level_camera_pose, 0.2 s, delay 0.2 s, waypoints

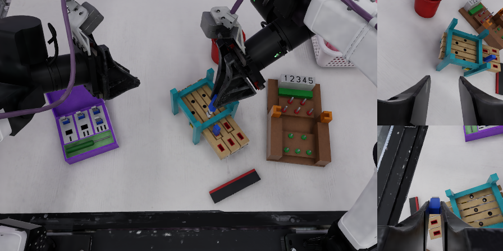R 57 488 269, -80 46 -38, -27 29 92, 13. L -117 509 330, 79 36 49, 60 -36 -71, 38. Camera 699, 1 92 40, 100 -1 0
R514622317420546462473529592013 L471627333579536549560464429038

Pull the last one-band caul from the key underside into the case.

R498612327403510478488559579000 L468608330578487561529422445038
